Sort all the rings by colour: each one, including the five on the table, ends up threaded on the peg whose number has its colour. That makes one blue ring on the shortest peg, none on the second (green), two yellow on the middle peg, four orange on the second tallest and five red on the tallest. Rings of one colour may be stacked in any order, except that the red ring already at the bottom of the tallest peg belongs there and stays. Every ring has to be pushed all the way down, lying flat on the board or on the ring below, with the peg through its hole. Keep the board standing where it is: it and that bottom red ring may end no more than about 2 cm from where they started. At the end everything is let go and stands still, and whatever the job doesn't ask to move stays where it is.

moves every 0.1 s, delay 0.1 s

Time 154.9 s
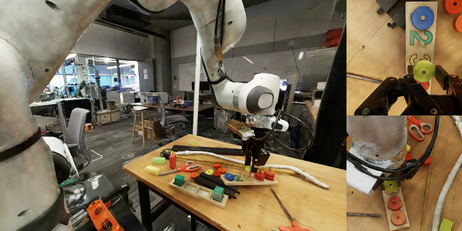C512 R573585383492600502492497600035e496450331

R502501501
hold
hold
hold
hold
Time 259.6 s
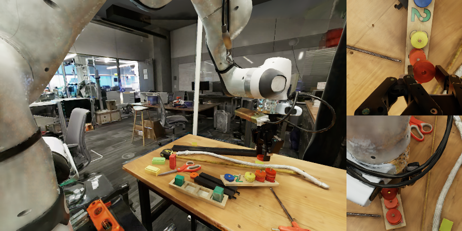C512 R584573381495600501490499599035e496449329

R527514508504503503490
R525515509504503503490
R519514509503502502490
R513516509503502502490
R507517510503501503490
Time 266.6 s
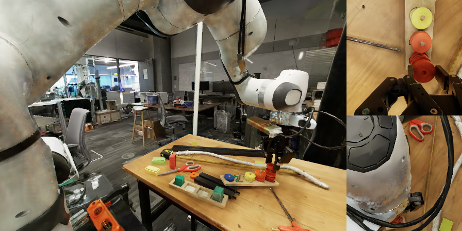C512 R593583382492600504495496600035e504461331

hold
R499500500
R499502500
R499503499
R498503499
R498504500
R499504500
R499504500
R500504501
R502505502
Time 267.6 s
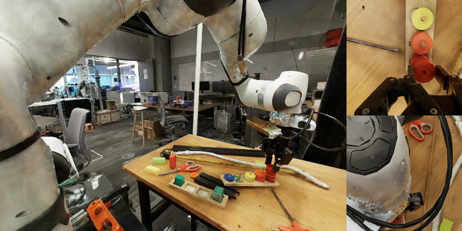C512 R592584382491600504495496600035e504462331

R503507503
R504507504501500499490
R504507504
R503506503
R502506503
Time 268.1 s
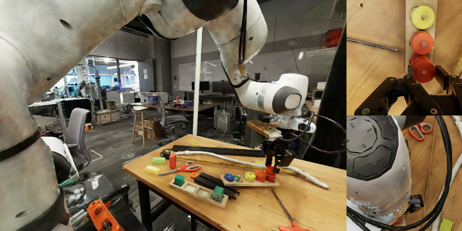C512 R593586382491600504495496600035e505463331

R501507503
R501507503
R501507503
R501506503
R501506503
R501506503
R500500500
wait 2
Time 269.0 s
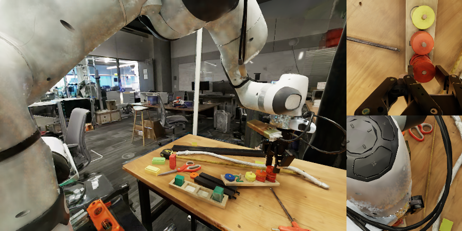C512 R593586383492600504495495600035e505464332

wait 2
R499500499500500500514
R499500499500500501513
R499500499500500501513
R499499499500500500507
R500497500
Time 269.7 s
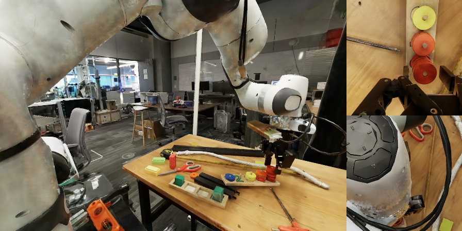C512 R593587382492600504495495600048e505464332

R500496500
R499496500
R499496500
R499496500
R499496500
R499497500
R497489499499500501500
R496482497
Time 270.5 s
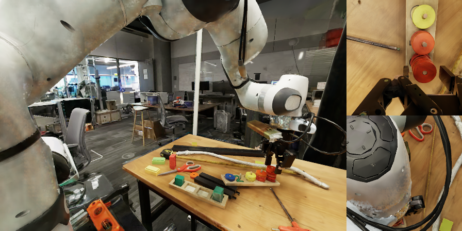C512 R594586383492600505495495600048e505463332

R484480499499503502500
R472481500498505502500
R458486502498510501500
R448491505498514500500
R449494506498515499500
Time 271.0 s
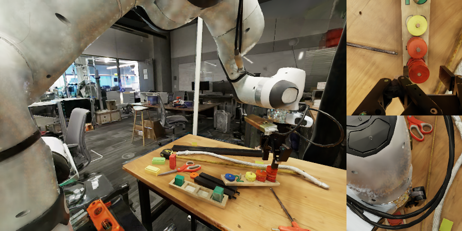C512 R589581384492600505499495600048e502458331

R447496505497517498500
R447497504497519498500
R452497501497519497500
R452498500497520497500
R451498499497521497500
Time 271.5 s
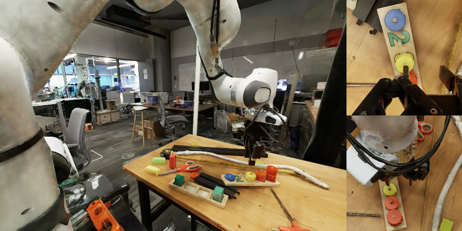C512 R572581389494600505518496598048e493448333

R456498498497519498500
R455499498497520498500
R454499499497521498500
R459499499498519498500
R457500500498520498500
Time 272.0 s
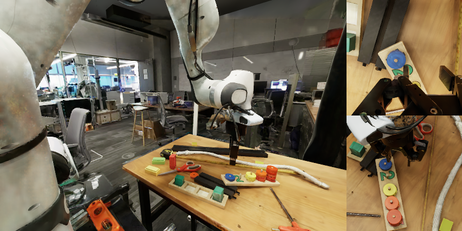C512 R556582391497600504539498592048e485442336

R455500501498520498500
R459501500498519498500
R457502502498519498500
R455503502498519498500
R454503503498519498500
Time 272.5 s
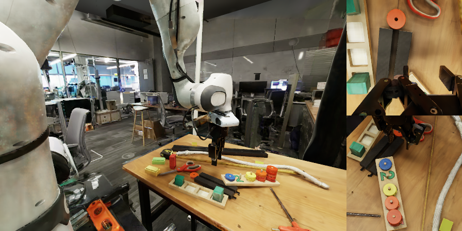C512 R541583393498600502558499582048e477438339

R456504503498517498500
R461505502498515498500
R468504501499512498500
R475503500499510498500
R485501498500508498500
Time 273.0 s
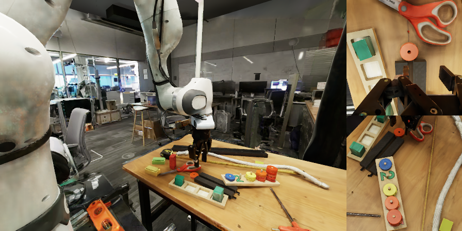C512 R525587396499600500570500571048e470436342

R491502498500506498500
R495504498500505498500
R496506498499505499500
R496507499499504499500
R496509500499504499500
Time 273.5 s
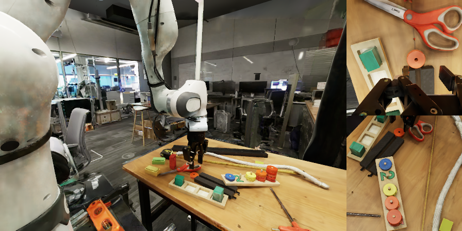C512 R521588395500600500574500568048e469436343

R497509501500503498500
R496509501499503499500
R496509500
R497507500
R499506500
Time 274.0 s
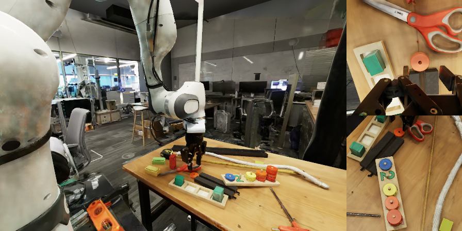C512 R520590395500600500574500567048e468436343

R500505501
R500504501
R501504501
R501504501
R501504501
R501504501
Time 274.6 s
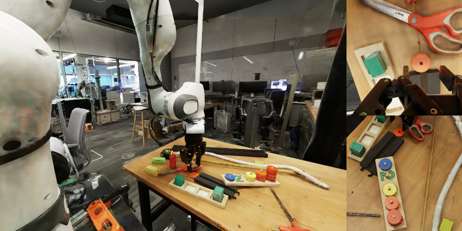C512 R519590395500600500575500566048e468436344

R501502501
R502501501
R502500501
R502499501
R502499502
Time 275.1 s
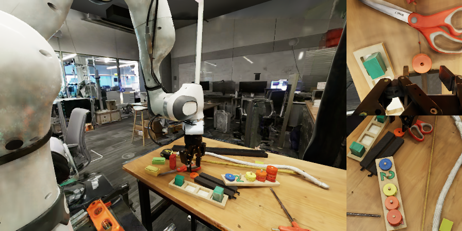C512 R519591395501600499576500565048e468437345

R501499502
hold
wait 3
R500507500
R502512501
R502512501
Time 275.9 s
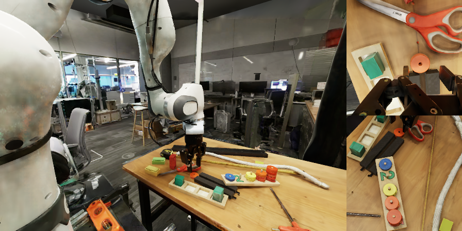C512 R520591395501600499576500565048e468437345

R502514502
R501513502
R501512503
R500511503
R500511503
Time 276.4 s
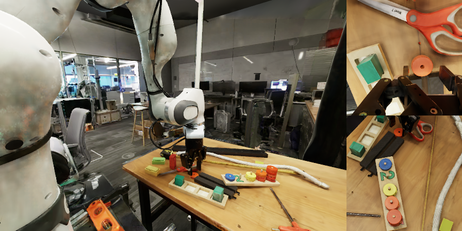C512 R520596395501600498576501565048e469440348

R500511503
R501508503
R500506502
R499504501502499502500
R499502501
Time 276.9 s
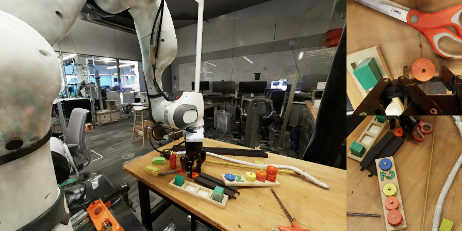C512 R520599395501600498576501564048e470442350

hold
hold
hold
hold
hold
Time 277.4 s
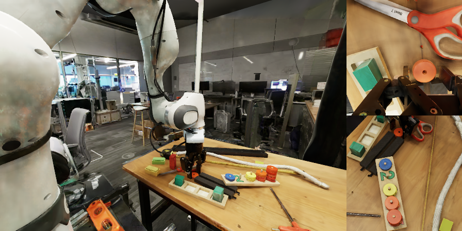C512 R519599395499600499576501565048e471443349

hold
hold
hold
hold
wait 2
R499499499499500499460
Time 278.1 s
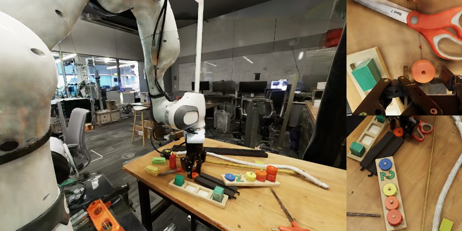C512 R520599395499600500576501565048e472443349

R499499499499500499460
R499499499499500499460
R499499499499500499464
R499499498499500499465
R500499498499500499465
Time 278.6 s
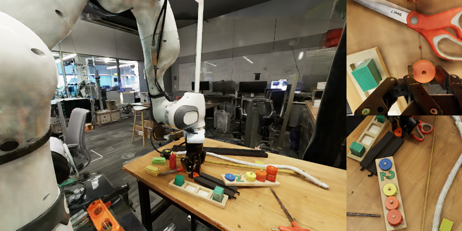C512 R519599395499600500576501565036e472443349

R500500498
R500500498
R500500498
hold
R500491497500500501490
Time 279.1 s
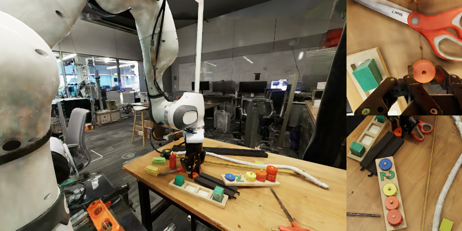C512 R519599395500600499576501565035e471442349

R500483496
R511477494500496502490
R522472492500492502490
R533471489500487503490
R542473488501483503490
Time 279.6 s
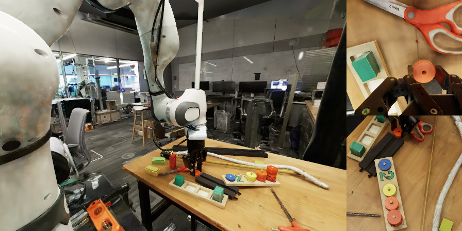C512 R523595394500600499574500567035e471441347

R544477488501482504490
R545480490501480504490
R543483493501478504490
R534486497502481504490
R536487498502479504490
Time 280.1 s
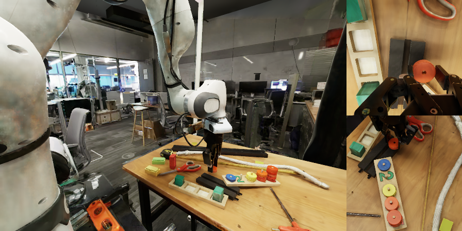C512 R539588389500600500559500581035e477439340

R538488497502477505490
R532491498502480504490
R537492497502480504490
R540494497502478504490
R534497499501481504490
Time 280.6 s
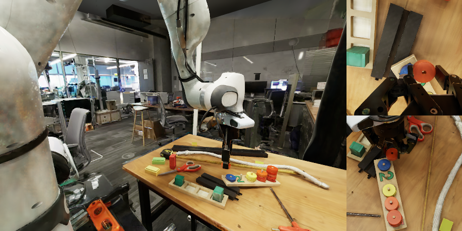C512 R551583386497600502539499592035e482439336

R539497499502480504490
R542497498502479504490
R538498499502481504490
R543498499502481503490
R546498499503481503490
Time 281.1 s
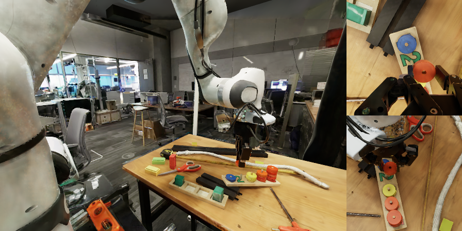C512 R564580384495600502518499598035e488442333

R548498500503482503490
R537500502503487503490
R534503503502489502490
R530505504502490502490
R528505504502490502490
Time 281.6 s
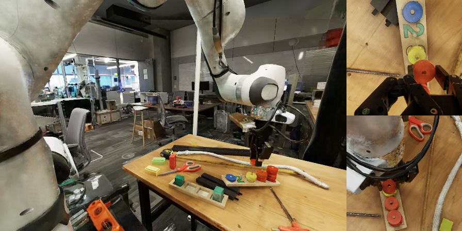C512 R577578382494600503503497600035e494447331

R524504504502492502490
R518508503502494502490
R512510503502495502490
R508512503502496502490
R506513503501496502490
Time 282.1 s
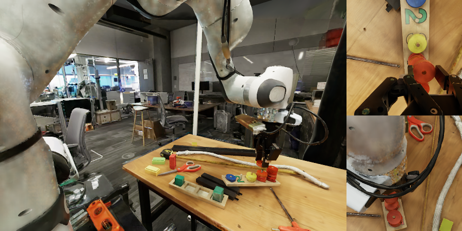C512 R582580382494600504497496600035e498452331

R507512503502497502490
R507510503502497502490
R506507502501497502490
R504505500501497502490
R504503501501497502490
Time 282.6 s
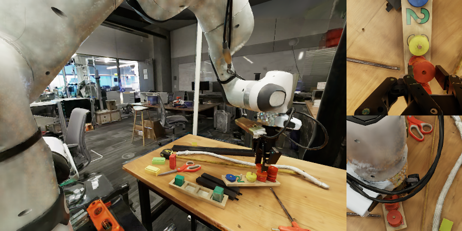C512 R582584382493600503497496600035e499454332

R504502501501498502490
R505502501501498502490
R505502501501498502490
R505502501501498502490
R505502501501498502490
R504502501501498502490
R503501500
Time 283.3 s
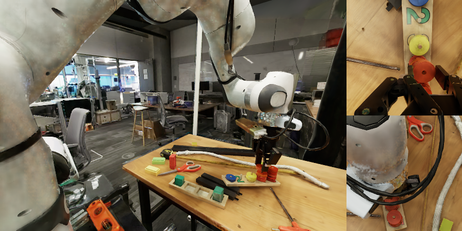C512 R583584382492600503496496600035e500455331

R502501500
hold
hold
R498499502
R498499501
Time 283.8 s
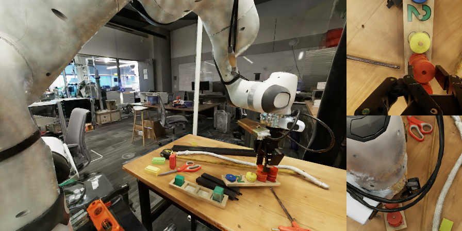C512 R584585382491600504495495600035e501456330

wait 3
R500500498
R501500497
R501500497
R501500497
R501500497
R501500497
R501500497
R501500497
hold
hold
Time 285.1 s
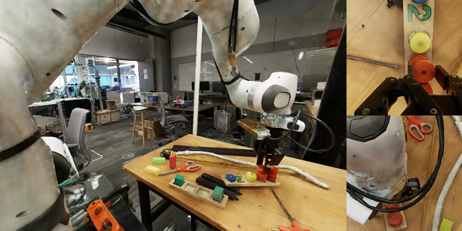C512 R584585382491600504495496600035e501456330

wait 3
R499501500
hold
R499503500
R498504500
R498504500
R498505500
R499505500
R499505501
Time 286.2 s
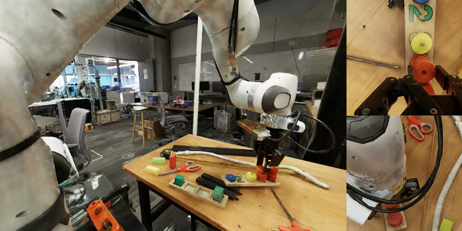C512 R584585382491600504495496600035e501456330

R499507502
R499508503501500498490
R500509503
R500510503
R500509503
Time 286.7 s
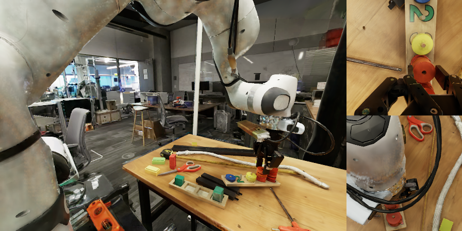C512 R583587381491599504495496600035e501457331

R500509504
R501507504
R500500500500500500490
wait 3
R500500500500500500519
R500500500500500500519
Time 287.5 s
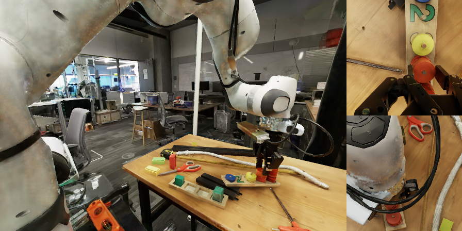C512 R583587381491599504495496600035e502457331

R500500500500500500519
R500500500500500500512
hold
hold
hold
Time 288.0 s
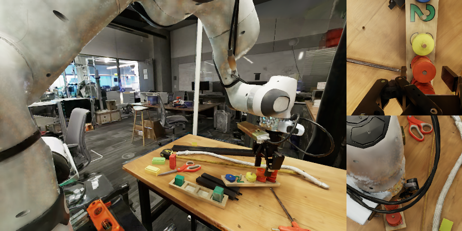C512 R583587381491599504495496600055e502457331

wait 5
R501490500500500500527
R501481499500500500527
R502469499500500500524
R503459498500500500516
R496451497500500499508
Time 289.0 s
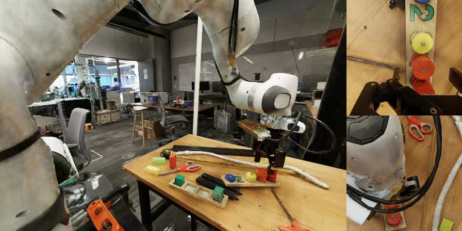C512 R584584381491599503495496600078e500455330

R490448496499500498500
R473445493498499496500
R457444491497499494500
R443444488496500493500
R435444487496501492500
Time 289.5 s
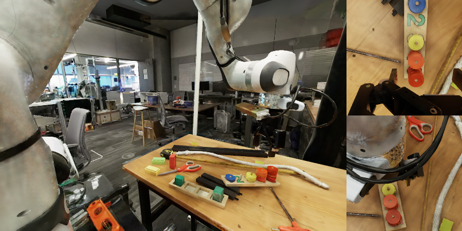C512 R580567381493600502493497600082e493444328

R449460488498501493500
R466475488499502494500
R483489489500502496500
R494498491500502496500
R499501494500502497500
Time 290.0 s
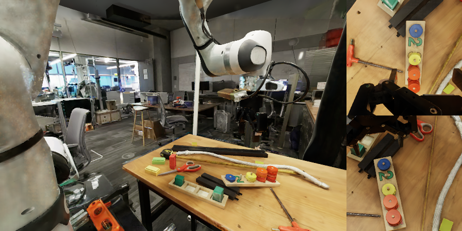C512 R566554379498600500492500600082e479431323

R500501497500502497500
hold
R499497500
R499496501
R499497501
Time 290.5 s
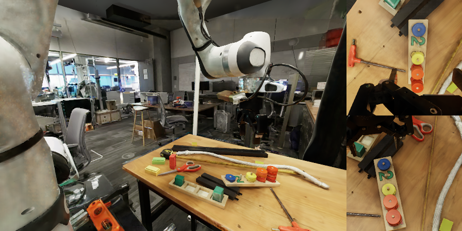C512 R566555378500600499494501600082e478430323

R499498501
hold
hold
hold
hold
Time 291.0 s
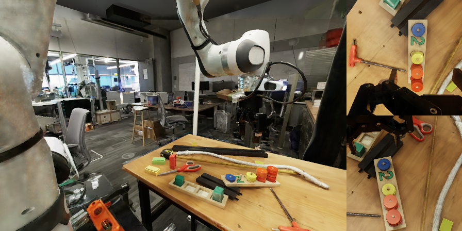C512 R565554378500600500494500600082e477430323

hold
hold
hold
hold
hold
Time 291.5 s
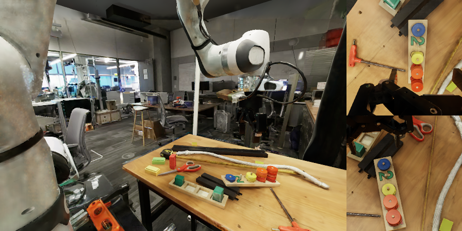C512 R565554378500600500494500600082e477430323

hold
hold
hold
hold
hold
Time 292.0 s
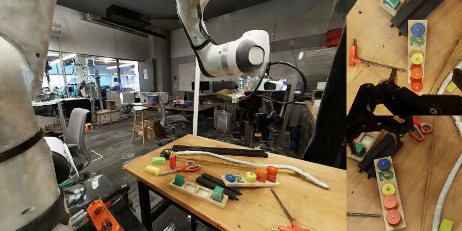C512 R565554378500600500494500600082e477430323

done
